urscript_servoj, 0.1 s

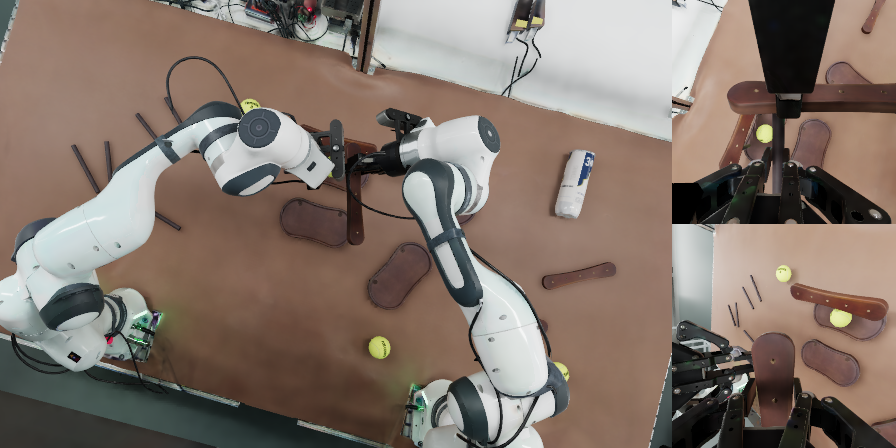R joints 17 24 12 -76 36 105 2, 559 -60 413, -22 61 -76, 24 -72 -65, 43. L joints -24 26 -24 -73 3 112 28, 548 16 394, 8 -27 -96, -95 -31 1, 14. Camera 367 -64 1436, 6 1 -100, 28 -96 1
servoj([0.2919, 0.4149, 0.2142, -1.3284, 0.6368, 1.8256, 0.0297]) # right
rq_move(125) # right
servoj([-0.4201, 0.4525, -0.4115, -1.2766, 0.0440, 1.9579, 0.4865]) # left
rq_move(214) # left

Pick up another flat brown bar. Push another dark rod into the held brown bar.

servoj([0.3081, 0.3864, 0.2356, -1.3975, 0.6508, 1.8835, 0.0307]) # right
rq_move(88) # right
servoj([-0.4388, 0.4876, -0.4130, -1.2176, 0.0427, 1.9594, 0.4876]) # left
rq_move(254) # left
